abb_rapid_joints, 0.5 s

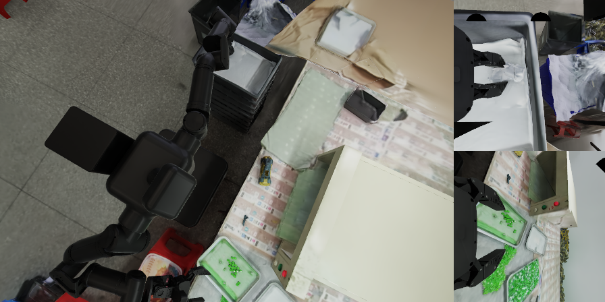R joints 55 -40 -43 -147 -60 40 0, 368 -332 146, 77 25 -59, 28 -96 -3, 108. L joints 89 66 27 -26 125 51 -27, -203 833 27, -3 17 -99, 99 -11 -5, 38. Camera 228 74 1249, -9 16 -98, 87 50 0
T_ROB_R: MoveAbsJ [55.2,-40.2,-43.1,-147.3,-59.8,40.3,-0.2], vmax, fine, tool0;
T_ROB_R: g_MoveTo 107.8;
T_ROB_L: MoveAbsJ [89.2,66.0,26.6,-25.8,124.8,50.6,-26.8], vmax, fine, tool0;
T_ROB_L: g_MoveTo 38.3;

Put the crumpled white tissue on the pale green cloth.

T_ROB_L: MoveAbsJ [89.8,65.8,27.1,-26.2,124.9,50.4,-26.4], vmax, fine, tool0;
T_ROB_L: g_MoveTo 12.9;
